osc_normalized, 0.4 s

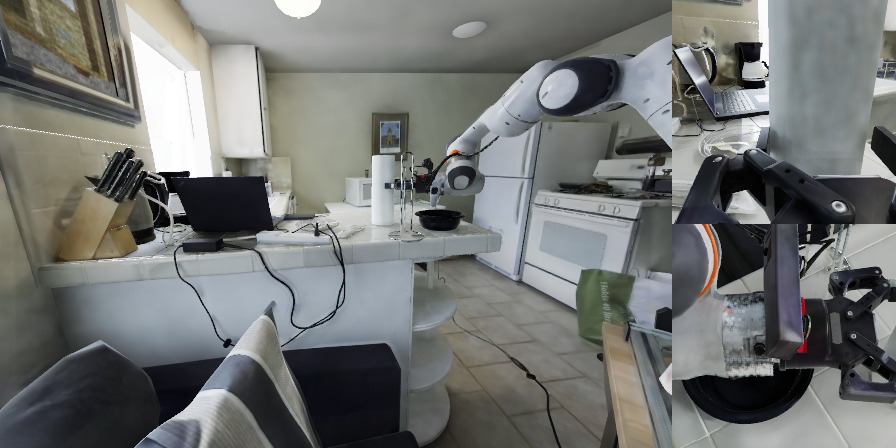R 804 -252 164, 93 36 -1, 36 -93 0, 87. Camera 228 683 251, 66 -71 -22, -74 -67 -4

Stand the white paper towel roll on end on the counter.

[-0.235, -0.077, 0.012, -0.004, 0.000, -0.002, -1.00]
